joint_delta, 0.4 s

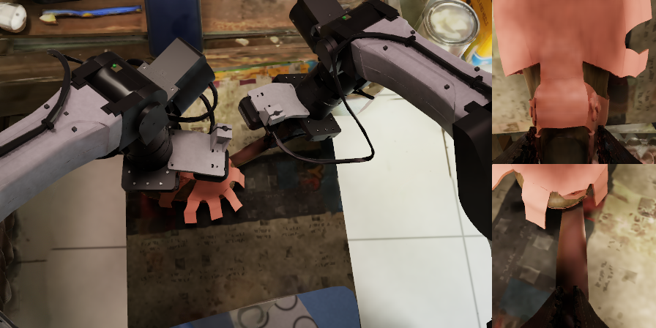R joints 31 125 93 -57 -38 -85, 303 -23 52, -30 54 -78, 89 45 -3, 9. L joints -40 100 76 -65 0 51, 243 132 90, 0 1 -100, -100 1 0, 39. Camera 0 -3 860, 31 2 -95, 0 -100 -2

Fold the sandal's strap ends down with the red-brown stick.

R484501504512498501491 L502503499497500669461
